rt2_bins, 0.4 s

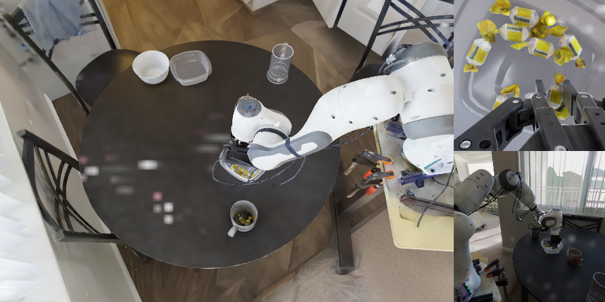R 677 46 16, 6 -1 -100, 99 -8 6, 24. Camera 680 552 1053, 4 -46 -89, -100 -7 -1

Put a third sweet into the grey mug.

0 129 128 128 128 128 128 254
